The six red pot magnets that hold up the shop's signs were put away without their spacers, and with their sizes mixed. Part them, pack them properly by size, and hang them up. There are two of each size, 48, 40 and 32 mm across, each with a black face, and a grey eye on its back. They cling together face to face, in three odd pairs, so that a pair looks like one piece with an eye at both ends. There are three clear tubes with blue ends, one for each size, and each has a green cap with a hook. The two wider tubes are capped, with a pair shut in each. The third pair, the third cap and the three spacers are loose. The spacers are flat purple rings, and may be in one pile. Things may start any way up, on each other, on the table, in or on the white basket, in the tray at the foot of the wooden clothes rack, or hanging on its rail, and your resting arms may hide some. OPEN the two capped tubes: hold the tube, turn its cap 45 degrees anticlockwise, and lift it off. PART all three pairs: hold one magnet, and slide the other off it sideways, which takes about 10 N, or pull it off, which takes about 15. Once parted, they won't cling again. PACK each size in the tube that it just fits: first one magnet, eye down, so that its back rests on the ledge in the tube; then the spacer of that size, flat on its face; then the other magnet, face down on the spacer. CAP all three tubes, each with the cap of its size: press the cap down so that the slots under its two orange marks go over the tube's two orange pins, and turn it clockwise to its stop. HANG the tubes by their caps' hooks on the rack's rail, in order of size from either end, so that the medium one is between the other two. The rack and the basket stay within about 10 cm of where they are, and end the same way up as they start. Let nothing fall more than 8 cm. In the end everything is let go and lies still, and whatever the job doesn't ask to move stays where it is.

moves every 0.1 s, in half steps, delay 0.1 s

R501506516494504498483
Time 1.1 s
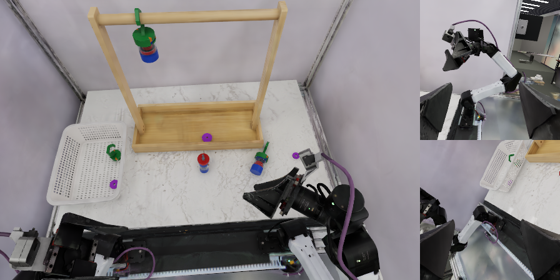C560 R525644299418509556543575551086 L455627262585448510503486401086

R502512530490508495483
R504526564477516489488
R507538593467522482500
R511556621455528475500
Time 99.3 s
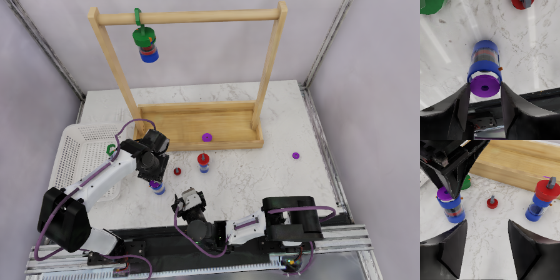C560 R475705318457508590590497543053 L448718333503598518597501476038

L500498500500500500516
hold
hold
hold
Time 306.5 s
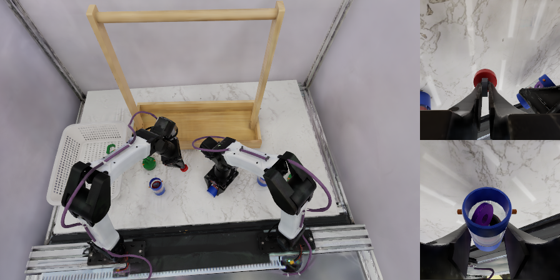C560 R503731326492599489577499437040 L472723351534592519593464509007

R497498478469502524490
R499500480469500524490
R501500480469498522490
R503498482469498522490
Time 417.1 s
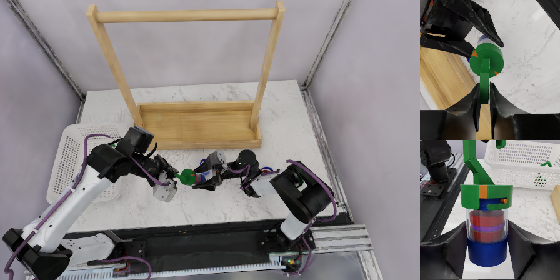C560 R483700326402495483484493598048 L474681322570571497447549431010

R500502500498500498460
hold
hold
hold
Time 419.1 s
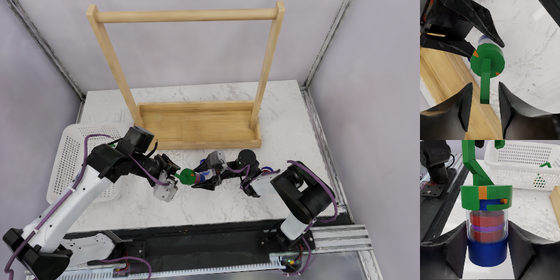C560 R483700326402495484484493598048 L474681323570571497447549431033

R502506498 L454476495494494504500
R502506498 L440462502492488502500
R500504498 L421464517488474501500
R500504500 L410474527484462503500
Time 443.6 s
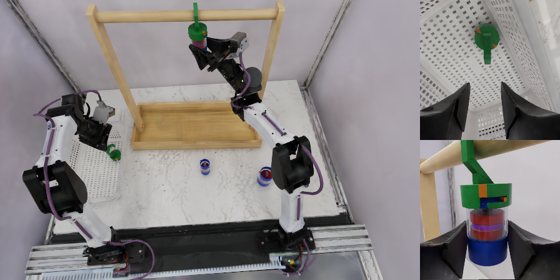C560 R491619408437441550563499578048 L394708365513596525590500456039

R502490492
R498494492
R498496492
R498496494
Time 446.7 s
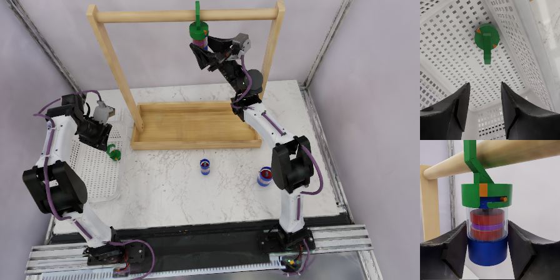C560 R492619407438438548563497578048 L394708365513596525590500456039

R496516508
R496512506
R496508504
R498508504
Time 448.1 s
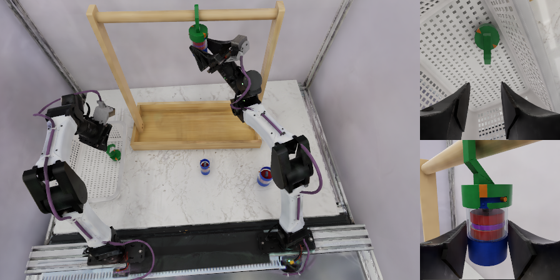C560 R491621407437439548563497578048 L394708365513596525590500456039

hold
hold
R500500500498500500529
R500500500498500500529
R500498500500500500527
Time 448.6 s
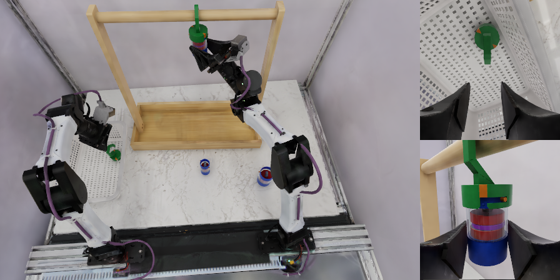C560 R491621407437439548563497578073 L394708365513596525590500456039

hold
hold
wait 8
R504502496
R511502491502500502500
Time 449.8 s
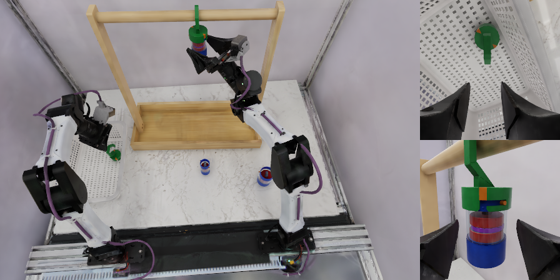C560 R491621407437439548563497578076 L394708365513596525590500456039

R523514479
R534526468
R549544453502506500500
R560540439504512500500
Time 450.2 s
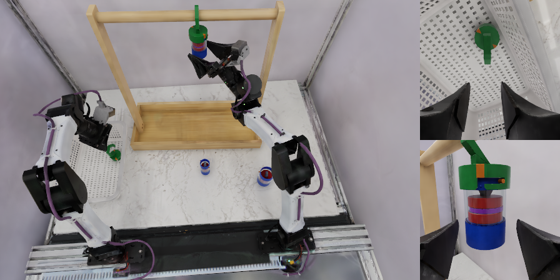C560 R493629407437443552563501578076 L394708365513596525590500456039

R553550421500522498500
R543558412496530496500
R529576408488542493486
R513592407483548489486
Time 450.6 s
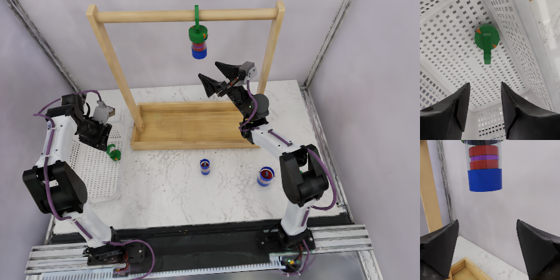C560 R501643396441451564571505570073 L394708365513596525590500456039

R502606406479552487489
R505616410475554484500
R515624419471556484500
R519628423469558484500
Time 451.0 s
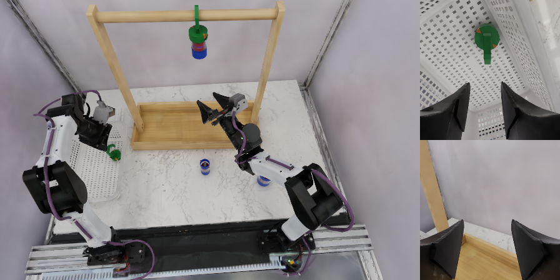C560 R497660379451464579583508555062 L394708365513596525590500456039

R521628423469556484500
R523626421469556484500
R527626419469556484500
R527624419469556484500
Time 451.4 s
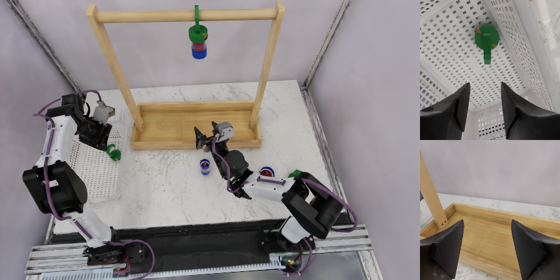C560 R494680365466483592593507536062 L394708365513596525590500456039

R523632419467554484500
R521646419465552480500
R521642421469546482500
R518636425471542482500
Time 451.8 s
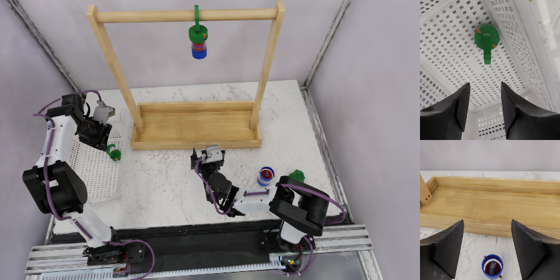C560 R492697352484499599599503516062 L394708365513596525590500456039

R513622443479532489500
R507608456484526495500
R501598476492518502500
R497594484496510504500
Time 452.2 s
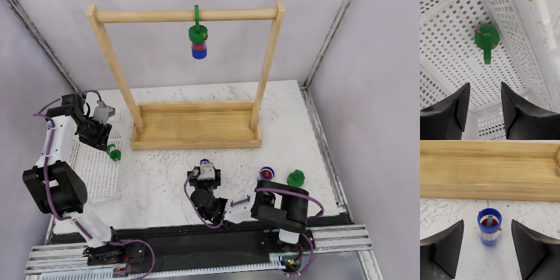C560 R493714344497509599600498504062 L394708365513596525590500456039

R499588490500506504500
R498578494502504504500
R500556494502502504500
R502540494
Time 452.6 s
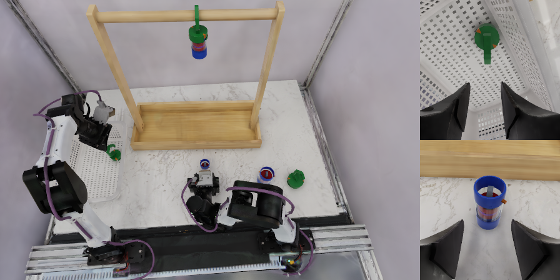C560 R493729343499511599600494502062 L394708365513596525590500456039

R502518494 L504506508
R502508494 L507512516502498500500
R502506494 L511526525
R504506492 L510542535504496500500
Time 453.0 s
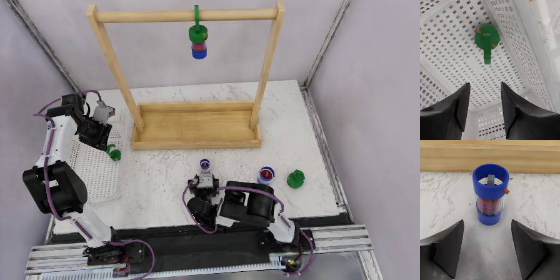C560 R493730343499511599600497502062 L394708366512596526590500457039

R504508492 L514558537
R506508492 L518572533
R506508492 L514574527
R506506494 L511570523494496500500
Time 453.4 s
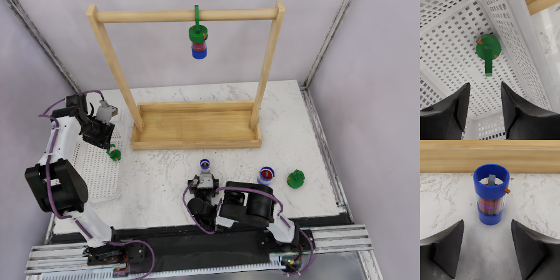C560 R492730343498510599600498502062 L396713369512595528590501457039

R508506496 L507556518494496500500
R508504498 L505546514
R506504500 L503538510
L504532506
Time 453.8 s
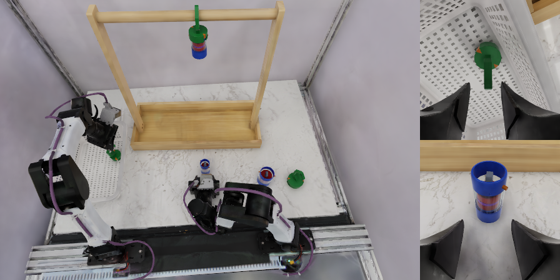C560 R493731342499510599600498501062 L396717370513595528590500457039

L504530504
L504530504
L504530504
L504530504
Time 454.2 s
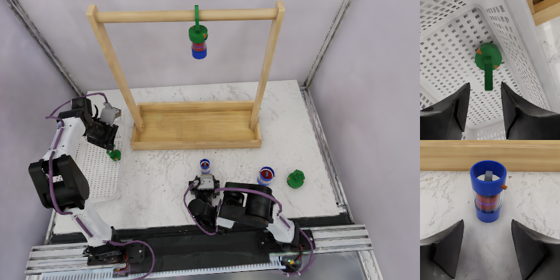C560 R493731342499510599600498501062 L396717371513595528591501457039

L504528502
L502520500
L500508500
hold
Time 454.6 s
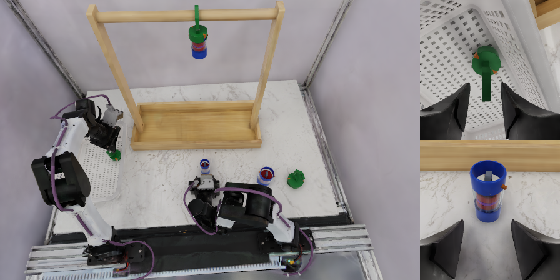C560 R493731342499510599600498501062 L397721371512596525591499458039

hold
hold
hold
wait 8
L500498500500502500460
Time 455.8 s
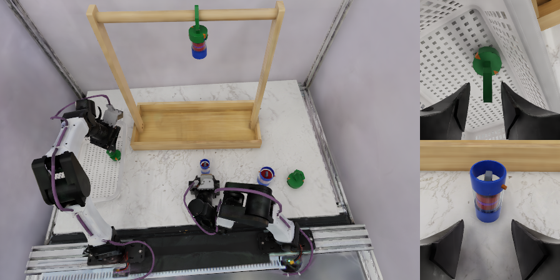C560 R493731342499510599600498501062 L397721371512596526591500458039

L500498500500502500460
L500498500500502500474
L500498500500502500491
L500498500500502500491
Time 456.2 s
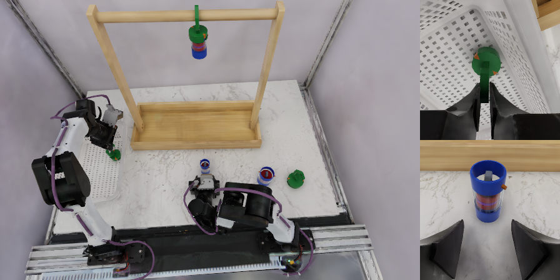C560 R493731342499510599600498501062 L397721371512596526591500458010

L500498500500500500491
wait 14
R497500510 L496490496500500498490
R497498518 L495484490496500498490
R496500536 L489458479
R495498552500498500500 L486438471494500498490
R495498558 L486406459494500498490
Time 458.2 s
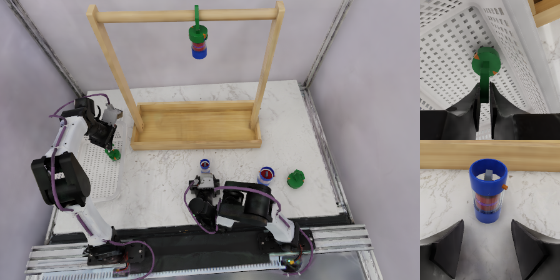C560 R495733345499511599600495502062 L397718370512596524591499458010

R489492555502500504500 L487380449494500498490
R480486541504498506500 L504362440498498498490
R478484529504498508500 L520354435500496498490
R481482517504498506500 L558374433500492498490
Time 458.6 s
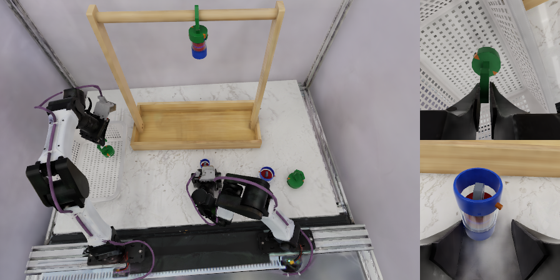C560 R496734351500513599600494501062 L395700366512596524591500458010

R483484513504500506500 L582396435500488498490
R483482511504500506500 L624436441498484496490
R483482511504500508500 L645460448496480496490
R483482511504500508500 L653484457496470494490
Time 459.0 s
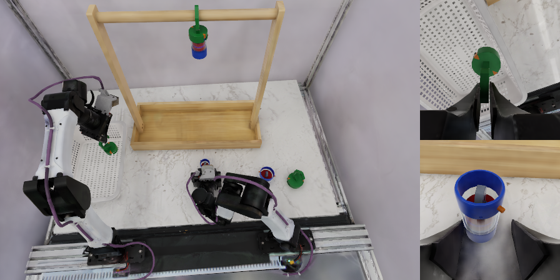C560 R495735352499513599600494502062 L412686360512595527591500458010

R483482511504502508500 L655504461492462494490
R485484511504502506500 L654520471490454491490
R492488508 L655524485492448492490
R500494504502502502460 L654528497493444490490
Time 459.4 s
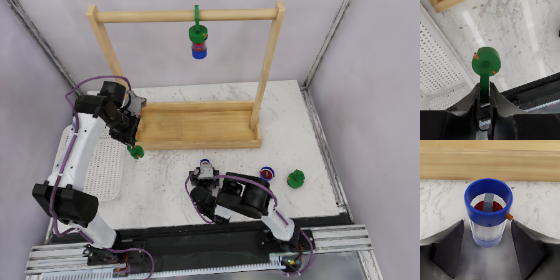C560 R493732353499511599600497502062 L439685354514596525594495467010

R502498500500500500460 L656536507493440490490
R502500500500500500460 L655540519492440492490
R502500500500500500460 L655536523494442492490
R502500498500500500460 L641530520498448492490
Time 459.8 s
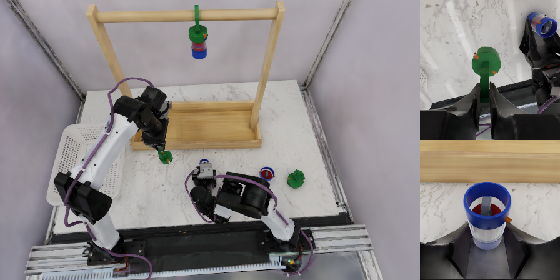C560 R493732353499511599600497501040 L465690353512597521598490485010

R502500498500500500460 L625528515498454494490
L602528508498462496490
L588528507500468498490
L566532504498476500490
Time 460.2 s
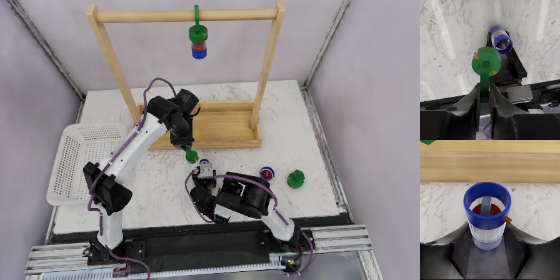C560 R493732353499511599600497501040 L484693354514596523599486499010

L552534503500480502490
L532534504500484502490
L520534505502488504490
L510528507502490502490
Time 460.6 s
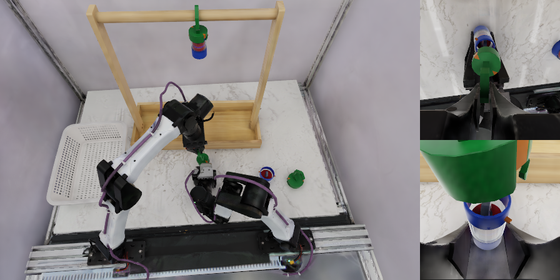C560 R493732353499511599600497501040 L491695352513597522599485504010

L504530508502492504490
L500530508500494506490
L500524508502494504490
L500522508502494504490
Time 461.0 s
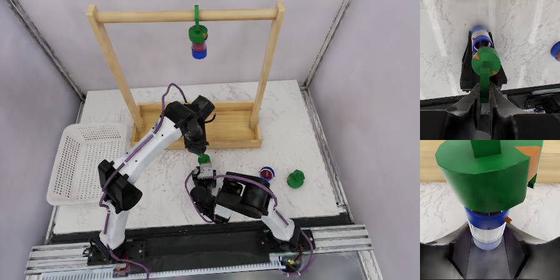C560 R493732353499511599600497501040 L492697352513597522599485505010

L500522508502494504490
L500520508502494504490
L500520508502496504490
L500518508
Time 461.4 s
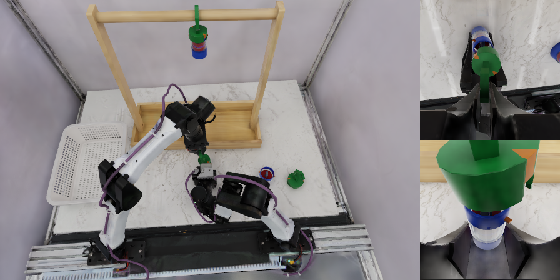C560 R493732353499511599600497501040 L492698352512597522599486506010

L500512506
L500508504
L500506502
L500506500
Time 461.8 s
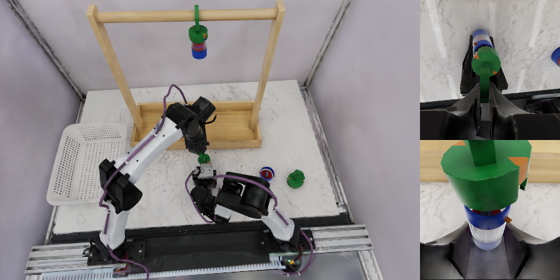C560 R493732353499511599600497501040 L492699353511597523599487507010

L500504500
hold
hold
hold
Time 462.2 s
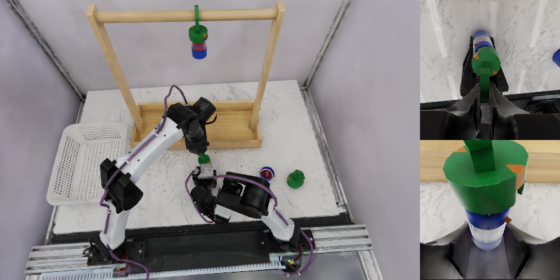C560 R493732353499511599600497501040 L492700353511597523599487507010

L498496498
L498496498
L498496498
L498496498
hold
L496498502
L492498506502502498490
L488500505
L482500505
L486490505502502496490
L492482504504504494490
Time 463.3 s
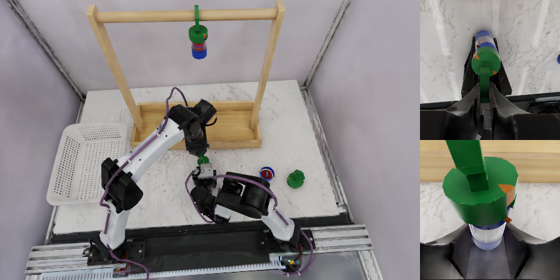C560 R493732353499511599600497501040 L491703353509597522599489507010

L492478502502504494490
L492478502502502494490
L492476500502502494490
L492476500502502494490
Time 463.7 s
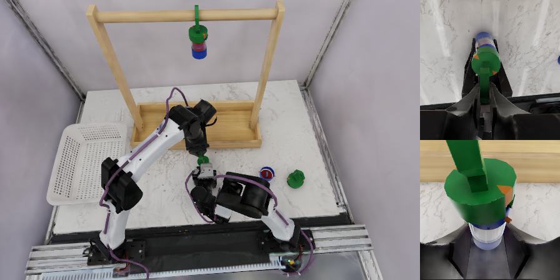C560 R493732353499511599600497501040 L491703353510597522599489506010

L492476500502502494490
L494478500502502494490
L498484500
L500496498
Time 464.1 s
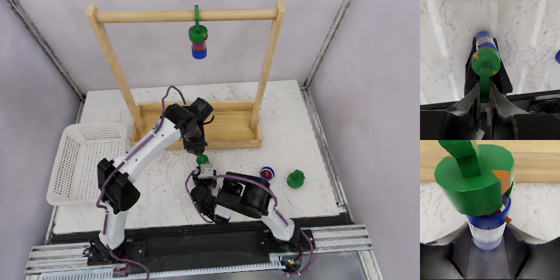C560 R493732353499511599600497501040 L490699354513596523599486505010

L502506498
L502508500
L502506500
L502504502
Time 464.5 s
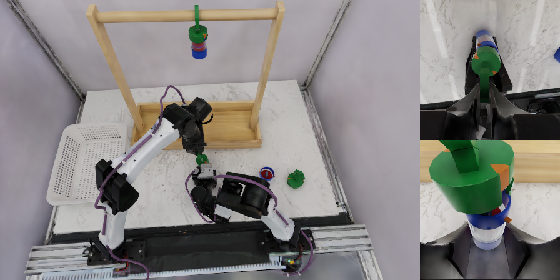C560 R493732353499511599600497501040 L490699353513597523599486505010

L502504502
L502504502
L502504502
L502504502
L502504502
L502506502
L502506504
L502510504
L502516504500498500490
L502522504
L500524502
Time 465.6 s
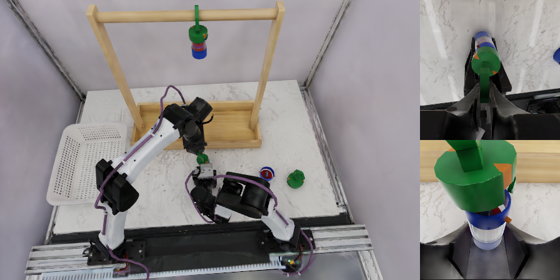C560 R493732353499511599600497501040 L490701354513596523599486505010

L500518502
L498510500500498500490
L498504500
L496500498
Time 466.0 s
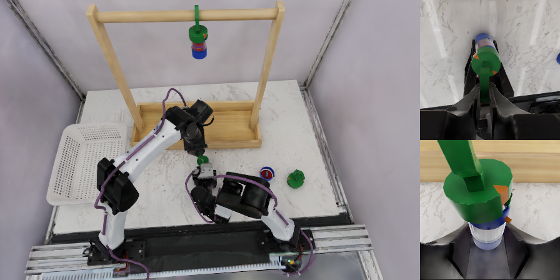C560 R493732353499511599600497501040 L491703354513597522599486505010

L496500498
L496500500
L494500500
L494500500
L494500498
L494498500
L494500500
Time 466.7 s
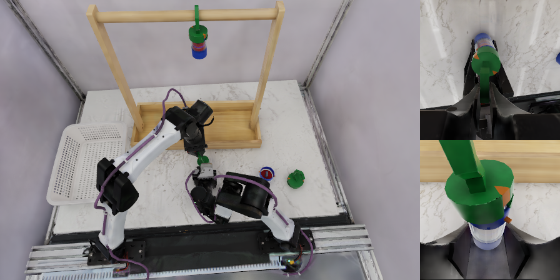C560 R493732353499511599600497501040 L491704354513596523599485505010

L494500500
L494500500
L496498500
L496498500
L498500498
L500500496
L504500494
L506500494
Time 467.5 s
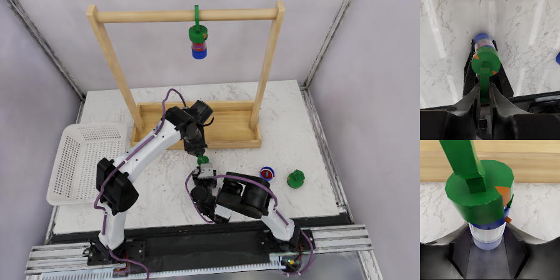C560 R493732353499511599600497501040 L491704354513597523599485506010

L510500495
L512500495
L510500497
L512500497
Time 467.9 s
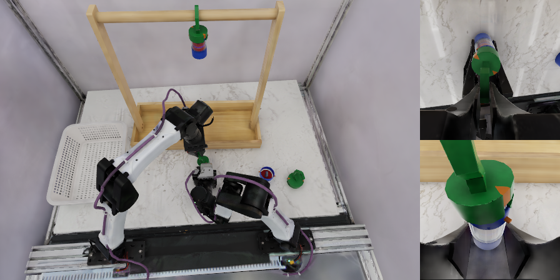C560 R493732353499511599600497501040 L491704354513597523599485507010

L512500497
L512500497
L512500497500504504490
L514500497502504506490
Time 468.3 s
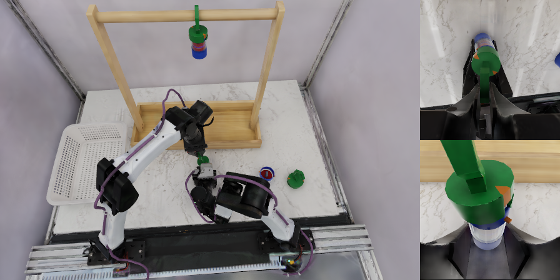C560 R493732353499511599600497501040 L491703354512597523599485508010

L518502495501504510490
L518510497501502512490
L516514495501500518490
L512512497503498520490
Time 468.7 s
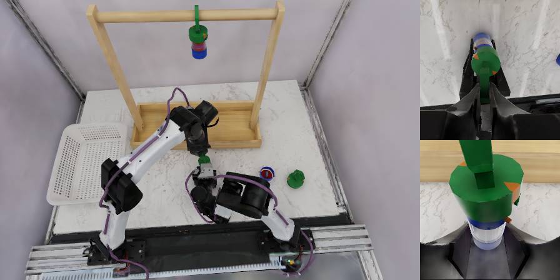C560 R493732353499511599600497501040 L493703353507597525599491505010

L512512497503498518490
L510512497503498516490
L506514498501498512490
L504514500499498510490
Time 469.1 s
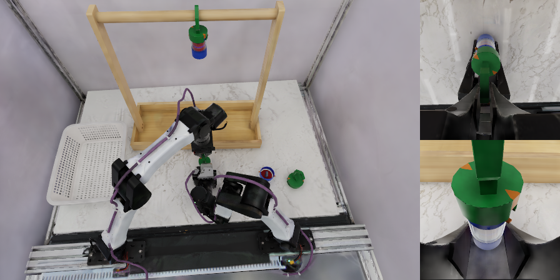C560 R493732353499511599600497501040 L494703353499596527600500505010

L500514502500498506490
L498512504
L498510504
L498510504
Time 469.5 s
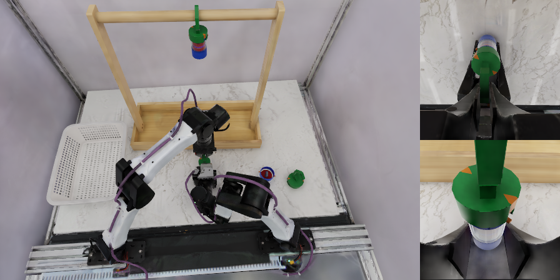C560 R493732353499511599600497501040 L494704353497596527600502505010

L498510502
L498510502
L498510502
L498510502
L498508502
L498506502
L498504502
hold
